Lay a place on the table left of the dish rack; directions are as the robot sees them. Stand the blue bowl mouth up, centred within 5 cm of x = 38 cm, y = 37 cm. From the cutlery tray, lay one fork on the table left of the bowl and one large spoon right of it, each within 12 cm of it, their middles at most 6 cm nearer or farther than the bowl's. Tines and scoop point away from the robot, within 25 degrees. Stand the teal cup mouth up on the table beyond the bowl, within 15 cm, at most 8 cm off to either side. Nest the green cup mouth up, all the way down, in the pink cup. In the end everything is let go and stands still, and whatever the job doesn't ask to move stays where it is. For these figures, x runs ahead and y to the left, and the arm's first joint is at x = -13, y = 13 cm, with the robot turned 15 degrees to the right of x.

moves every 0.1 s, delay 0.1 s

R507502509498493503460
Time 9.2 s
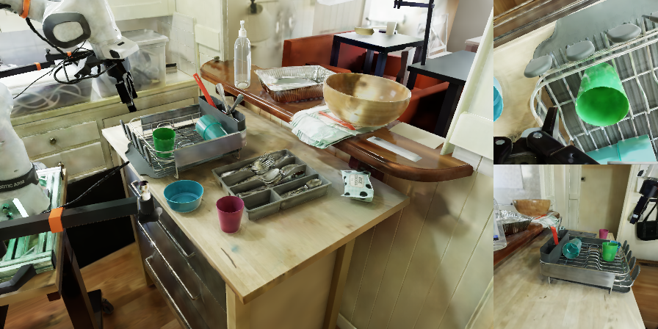C531 R409606516518597513478491597085e292516460

R513503517495486507460
R521508526493479510460
R527513531492476513461
R528520529492478513471
R527523524493481512481
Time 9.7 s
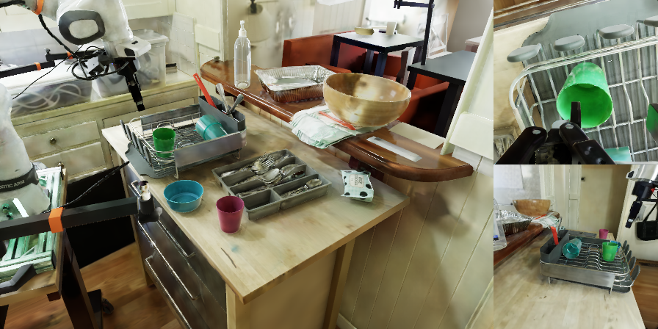C531 R413609524509599510459494591043e303512464

R523523519494485510491
R518518514495487508500
R513511509496491506500
R510507506496493505500
R507505504497494504500
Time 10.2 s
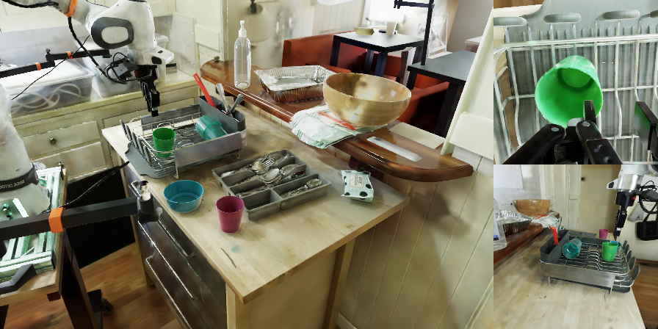C531 R419617530500600506448495586033e321508472

R506504503497494503500
R505505503498495503500
R505505503498495503500
R505505503498495503500
R505504502498496502500
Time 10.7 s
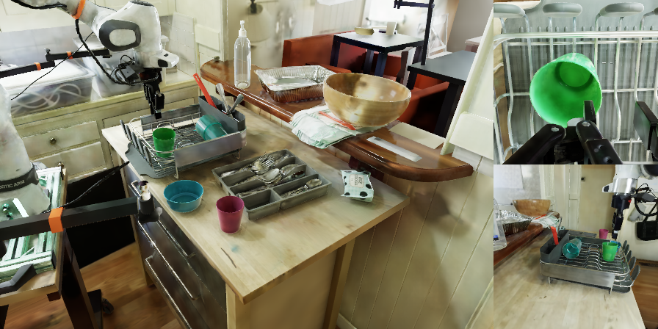C531 R420620531497600504445495583033e325508474

R505502501498497502500
R504500500499497501500
R503498500499497501500
R503497499
R502497499
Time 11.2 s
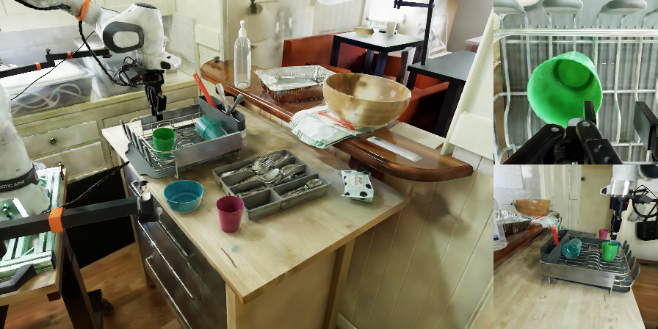C531 R421621532496600504444495583033e327508475

R502497499
R501498499
hold
hold
hold
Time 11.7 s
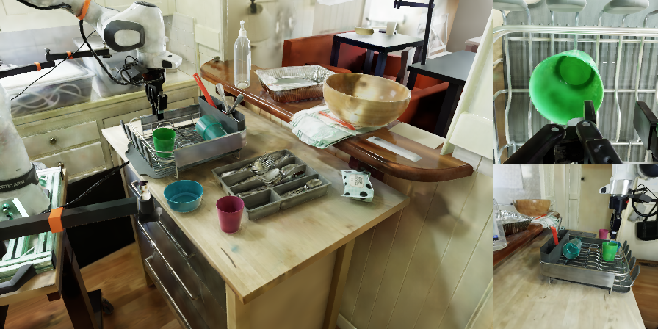C531 R421621532496600503443495582033e328508475

hold
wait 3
R500510499499500500500
R501520498498500499500
R501528498
R501533500498501499500
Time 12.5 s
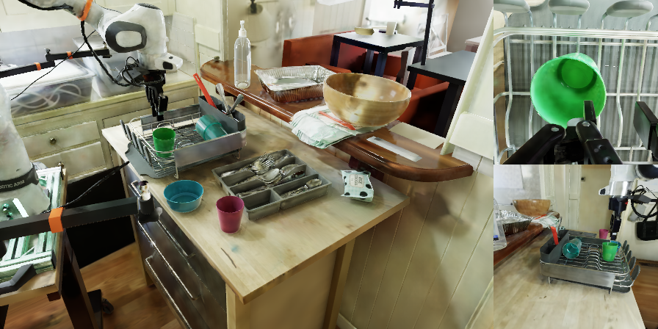C531 R421624531495600501442496581033e330509476

R500532501
R500529501
R499526502500502497500
R499524501500502497500
R498517501501502497500
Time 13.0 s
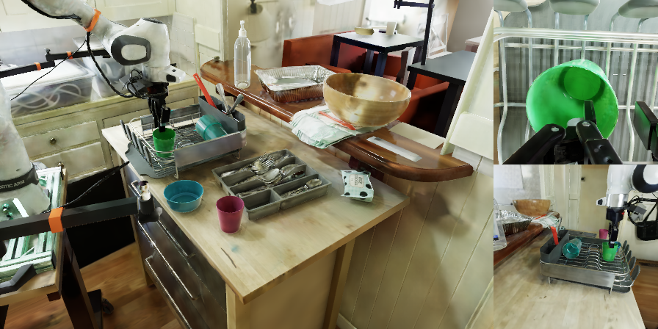C531 R422634531494600499441497581033e335509479

R498511502501503497500
R499506502501503497500
R499503502501503497500
R498502502501503497467
R498502502501503497467
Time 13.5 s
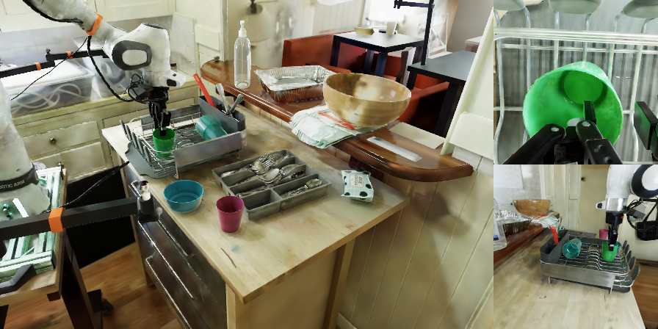C531 R422636531494600499441497581030e336509480

R497502501501502498470
R497501500500501498480
R498499499500501499490
R499498498
R500497497
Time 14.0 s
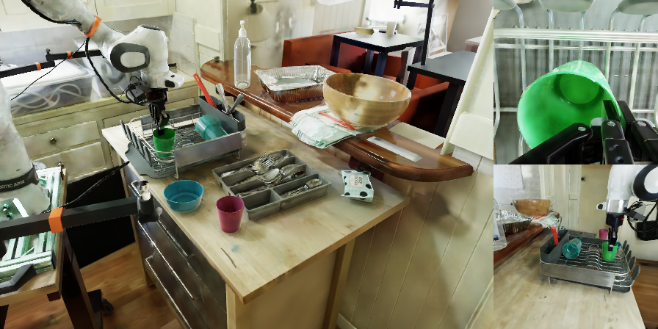C531 R421637532496600500443498582003e336509480

R500497498
R501498498
R501499498
hold
hold
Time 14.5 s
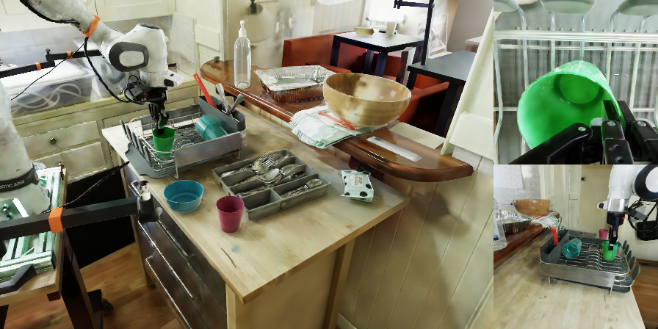C531 R421636531496600500443498582003e335509479

R500490499
R500480499
R501466499
R501454499
R502445500
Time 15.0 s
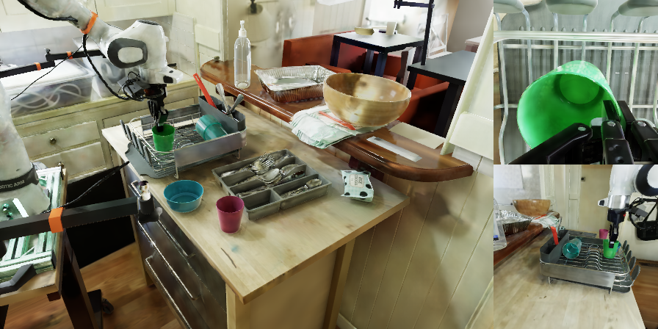C531 R421632531497600500443498582003e332509478

R502441500
R501448500
R501456501
R501472501
R501485501
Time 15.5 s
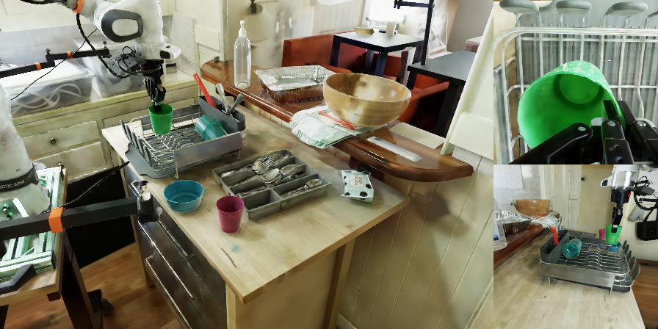C531 R422612530498600500443499582003e324508474

R501494501
R502498502
R502498502
R502498502
R503499502
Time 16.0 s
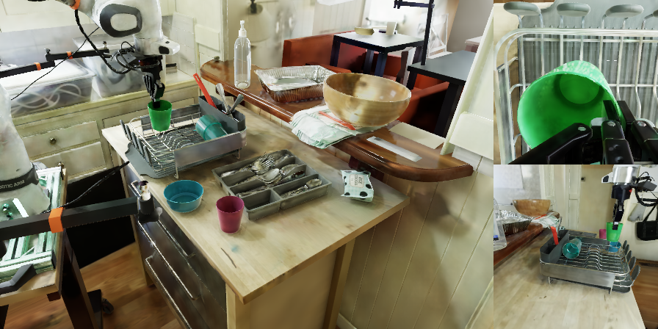C531 R421611530497600500443499582003e324508473

R503500503
R503501502
R502501502
hold
hold
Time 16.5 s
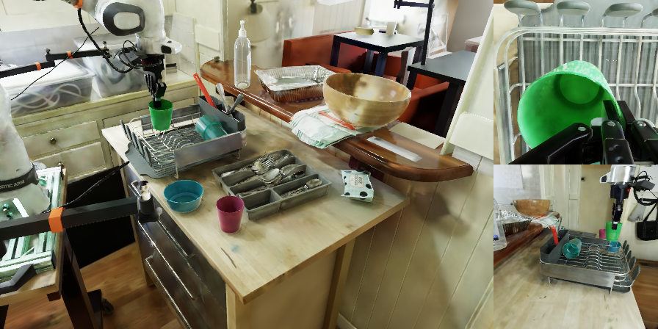C531 R422611531496600499443498582003e325508474

hold
hold
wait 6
R509498489500502499497
R519497478499505499497
R519496477499505499498
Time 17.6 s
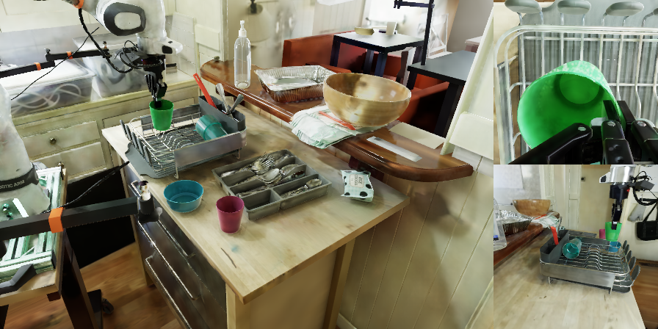C531 R423610529496600499444498583003e326508474

R526497472498505499498
R529498469498505499498
R534500466497506499498
R537502464497507499498
R538504464497507499498
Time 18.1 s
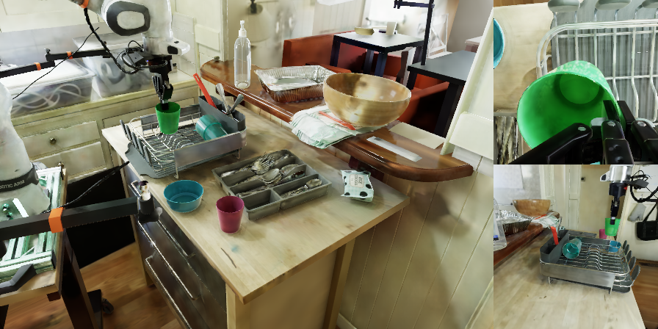C531 R433608518498600498450501587003e328508474

R539505465497507499498
R540506465497506499498
R541507465497506499498
R541509465497506499497
R541510465496506498498
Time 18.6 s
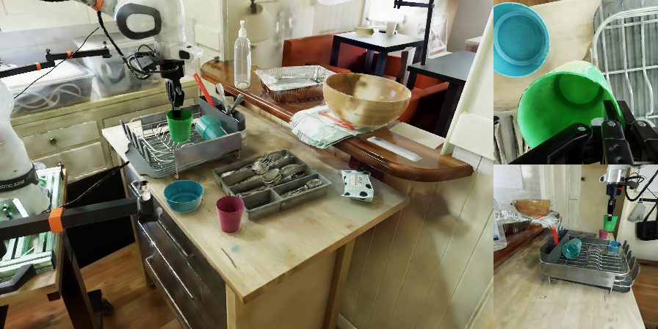C531 R445609504499600496458503591003e335509475

R542512465496506498498
R543513466497506498497
R544514466497506497498
R545516466497506497497
R544517466497506497498
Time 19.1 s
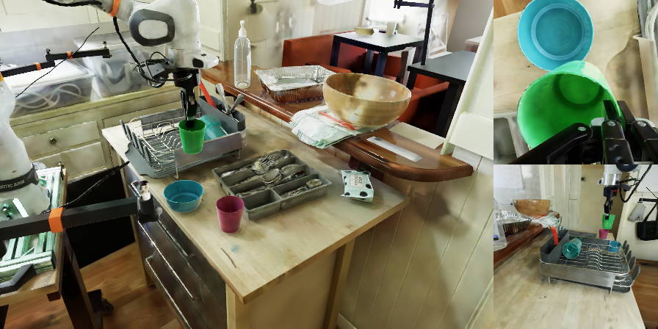C531 R456611492499600494466506594003e343510476

R544517466497505497498
R545517465497505497498
R544517465497505498498
R535514475498504498498
R533514478498503498498
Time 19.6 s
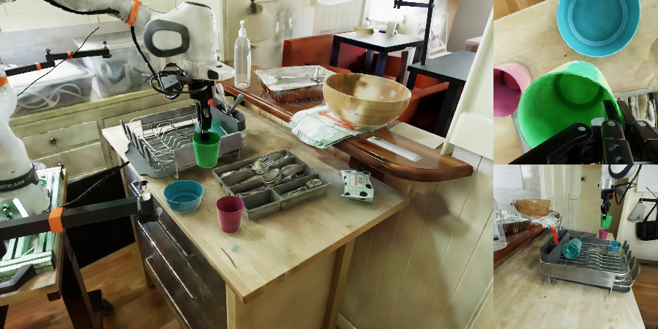C531 R468615479500600491473508596003e353514476

R530513482498503498498
R529512483498503497498
R527512484498502497498
R524511486499502498498
R521510488
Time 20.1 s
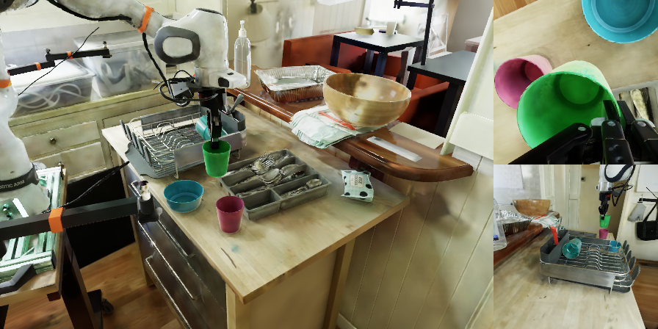C531 R475618472501599489477511597003e360517477

R519509490499501498498
R517509492
R516509493500501498498
R516509493
R516509492500502498498
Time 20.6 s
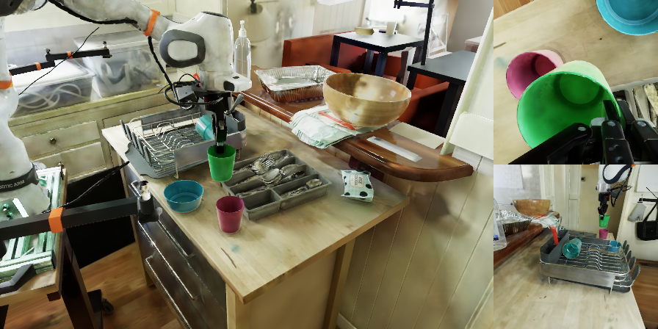C531 R479619469501599488478512597003e363518477

R515508494
R513508497
R511507500
R509507501
R508507501
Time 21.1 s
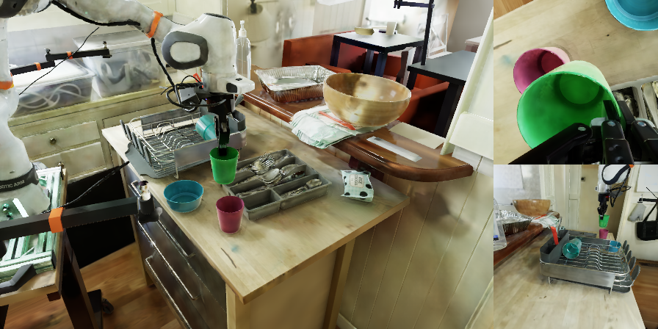C531 R480619467501599488479512597003e364519477

R507506501
R505505500
R503502500
hold
hold
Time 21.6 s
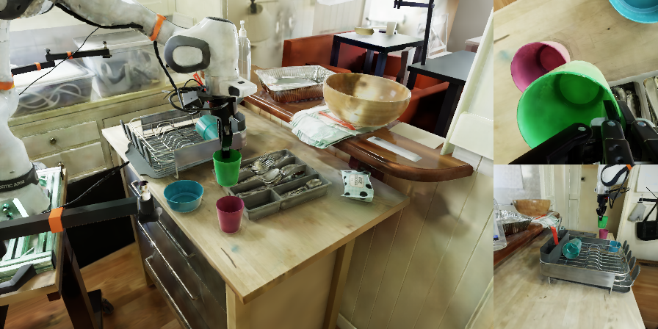C531 R482621468502599488480512597003e366520477

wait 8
R500502490
R501503480500500501498
R503505470
R504508464500499502498
R506515466
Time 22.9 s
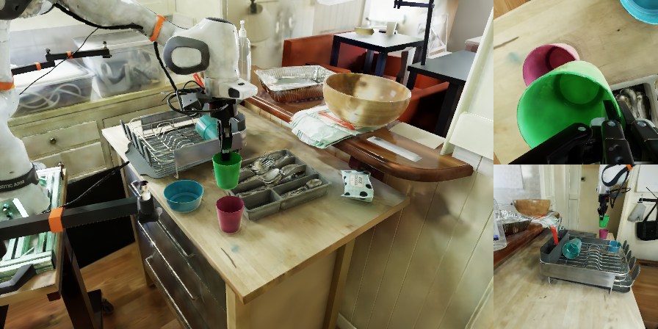C531 R482621461502599488481512597003e367520476

R507521472
R508528483
R508533492
R507535497
R505536499
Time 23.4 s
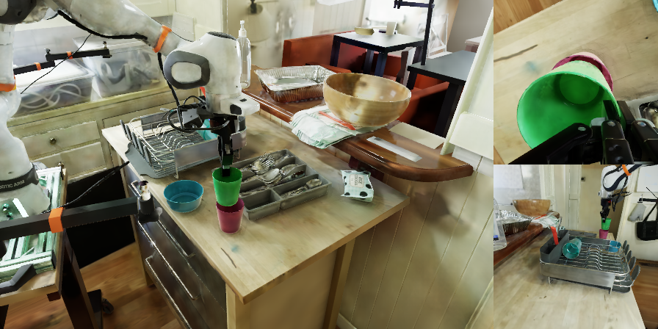C531 R483630454501599488481512597003e371523474

R503527500
R501525500
R500522500
R499518500
R499518500
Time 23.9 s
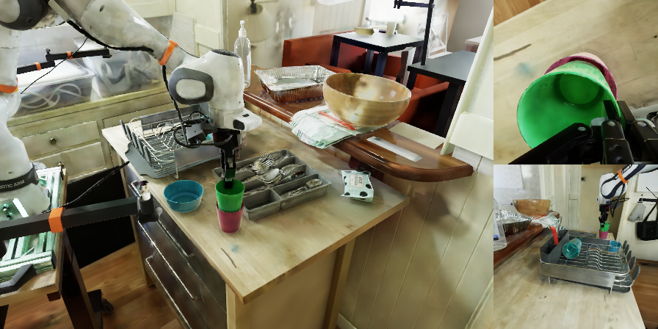C531 R484638454500599487480512597003e375526475

R499517500
R499516500
R499515500
R498515500
R498514500
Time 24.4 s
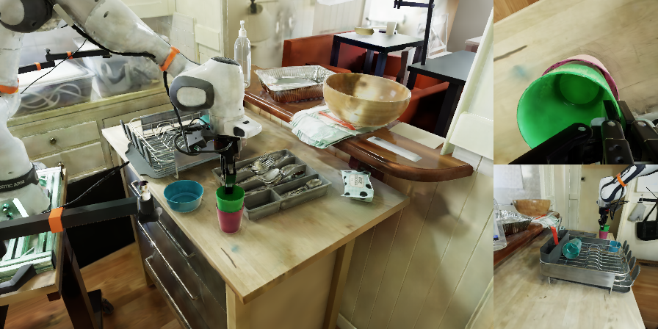C531 R485642454500599487480512597003e376527475

R498515500
R498512501
R498509501
R499506501
R499505501
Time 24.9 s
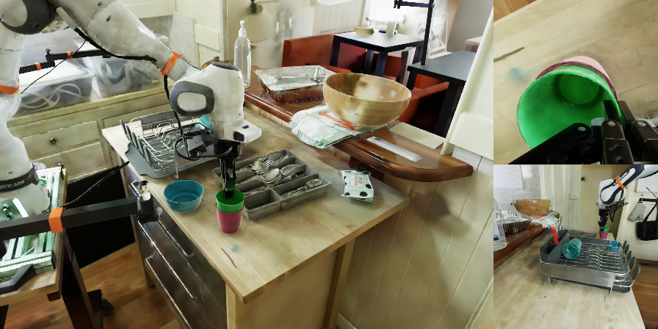C531 R485645453500599487480513597003e377528475

R499505501501499501528
R498505501501499501528
R499504501501499501525
R499502501501500500515
R500501500500500500506
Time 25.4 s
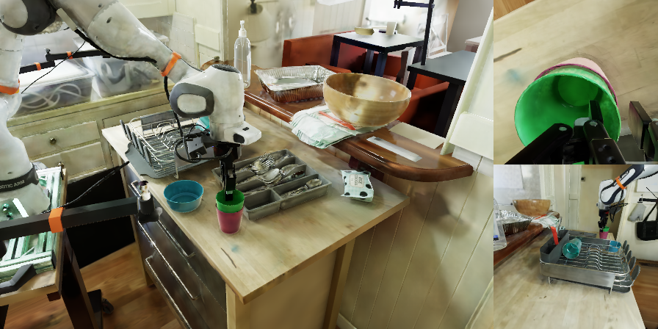C531 R484646454500599488479511597031e377528475

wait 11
R500486502
R501473505
R505466517500496499483
R508462528500492498483
R508466533500490499486
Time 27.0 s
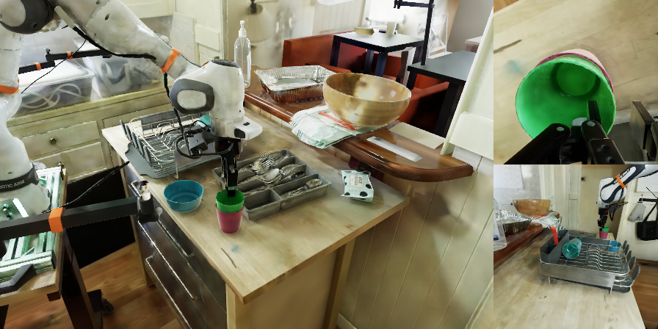C531 R487640457503599489477511597017e376527475

R509477538500489499500
R511487539499488499500
R513494541499487499500
R511497530499490499500
R515502529499491499500
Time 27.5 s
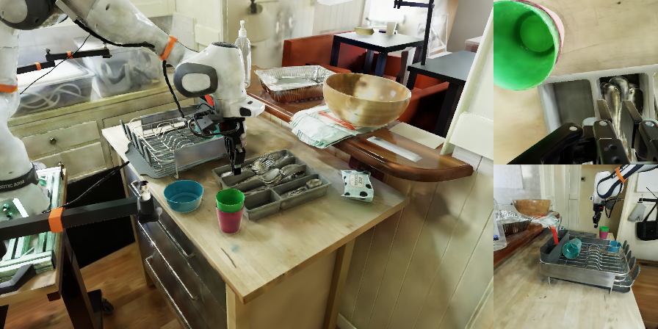C531 R490635473508599491464511593013e374526478

R518506530499491498500
R522510535499490498500
R520509528499492498500
R520511528498493498500
R519511525498494498500
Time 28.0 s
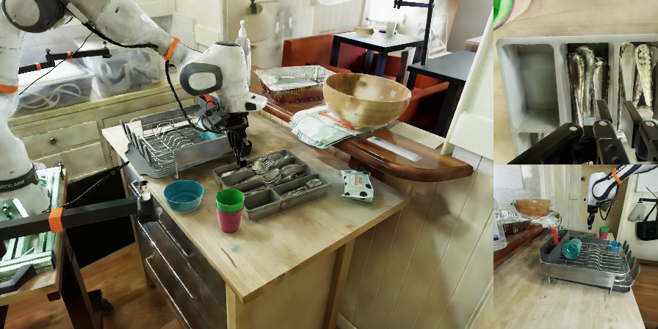C531 R494638485511599493455512589013e376528481

R519511524498495498500
R518510522499495499500
R516508517499496499500
R514506513499497499500
R513505510
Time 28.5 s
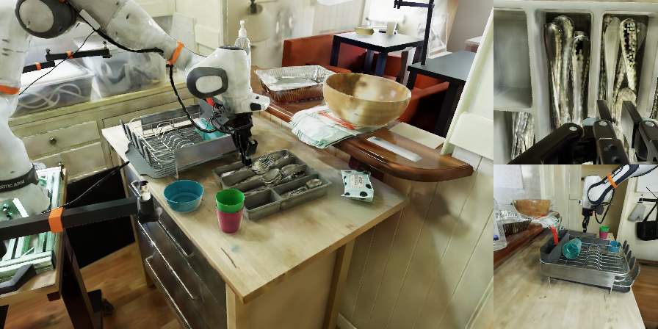C531 R498642493513599493451512586013e380531484

R512504509
R511504509498498499500
R511504509
R510504509
R510504508499498500500
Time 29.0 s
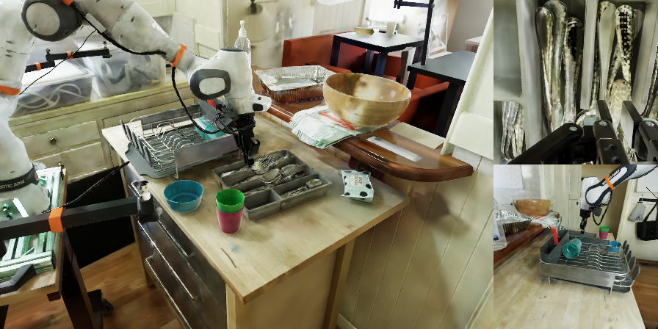C531 R499644497514599493449513585013e381533485

R509502505
R508501503
R507500501
R506500500
R504500500
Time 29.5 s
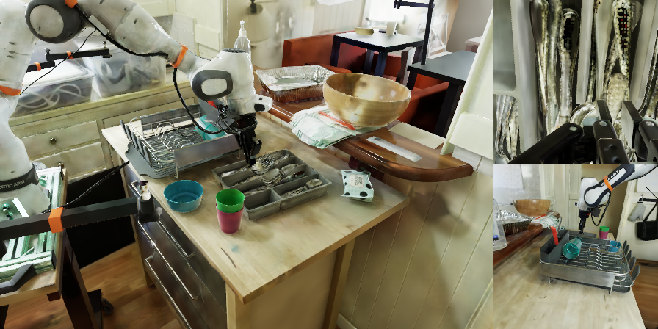C531 R501645498514599493448513585013e382534485

R502500500
hold
hold
R498499500
R498499500
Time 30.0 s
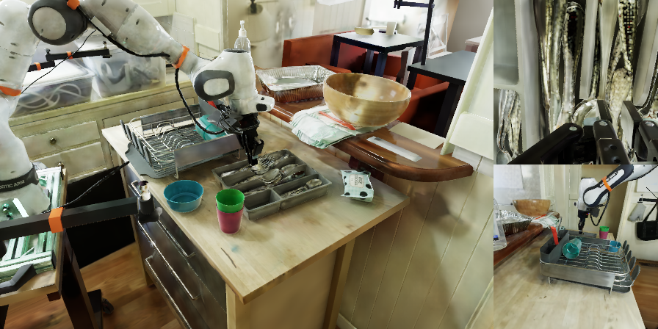C531 R502645498514599493448514584013e383535486

hold
hold
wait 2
R501510499500501499500
R504521498
R506529497500502499500
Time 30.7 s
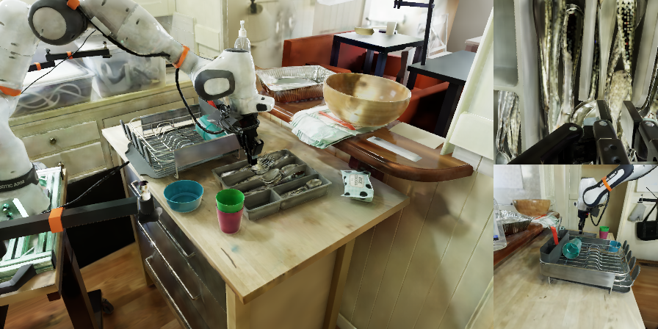C531 R501646498513599493448513584013e384536486

R509532496500502498500
R510525496500503497500
R511521496500503497500
R511516495501503497500
R511513496501503497500
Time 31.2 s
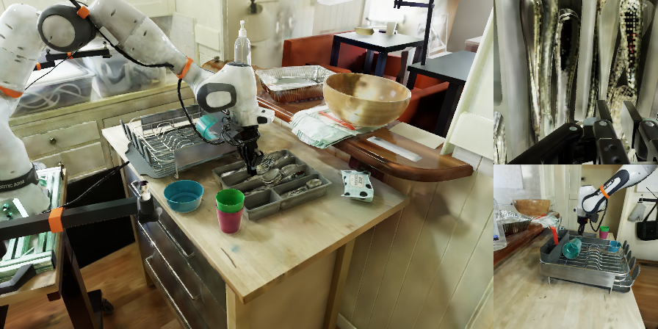C531 R502656498512599492447513584013e387540487

R510511496501503497500
R509511497501503497500
R509510497501503497500
R508510497501503497500
R509510497501503497500
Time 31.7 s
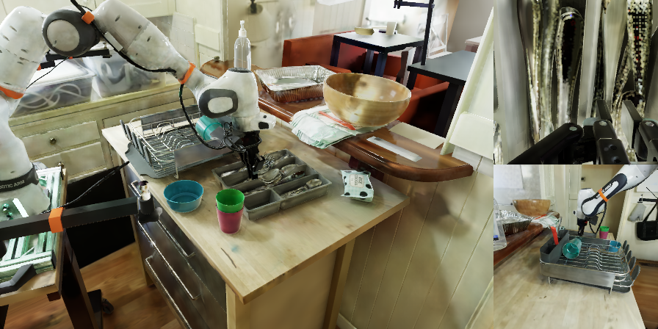C531 R503659497512599492448513584013e389542487

R508509497501503497500
R508507498501503497500
R508505498501503497500
R507503498501503497500
R507502498501503497500
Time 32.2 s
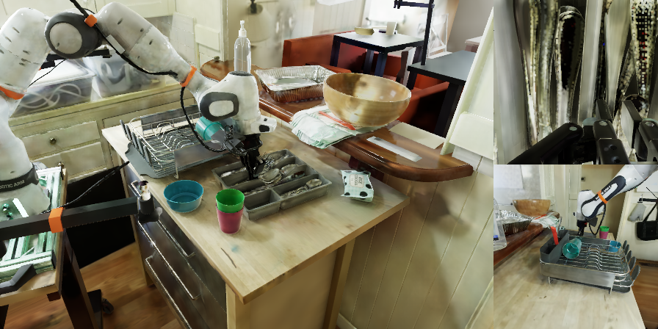C531 R503661497512599492447513584013e390544487

R507502498501503497500
R507502498501503497500
R506502497501502497500
R505501497501502497500
R503501496
R502500496
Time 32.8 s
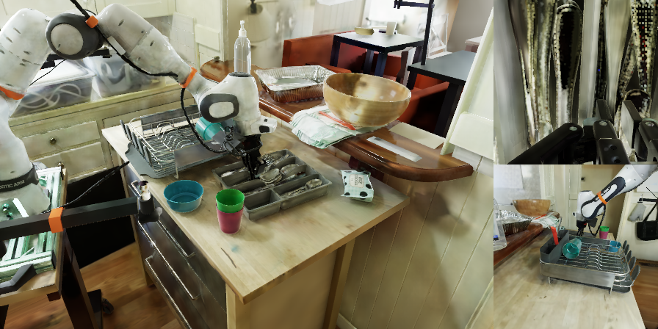C531 R505662497514599492450514585013e390544487

R500500496
R499500496
R498500497
R497500498
R497500498
